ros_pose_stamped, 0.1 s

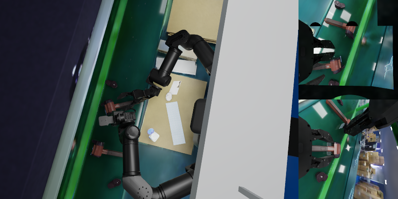R 525 -38 119, 79 45 -43, 50 -87 1, 59. L 533 83 174, 36 13 -92, 34 -94 0, 17. Camera 297 104 1308, 4 -17 -98, -98 -22 0
right_pose: {position: {x: 0.5249, y: -0.0377, z: 0.1186}, orientation: {x: -0.816, y: -0.219, z: -0.518, w: 0.135}}
right_gripper: {position: 0.0594}
left_pose: {position: {x: 0.5330, y: 0.0835, z: 0.1744}, orientation: {x: -0.965, y: -0.171, z: -0.193, w: 0.035}}
left_gripper: {position: 0.0165}

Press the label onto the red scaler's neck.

finished: true
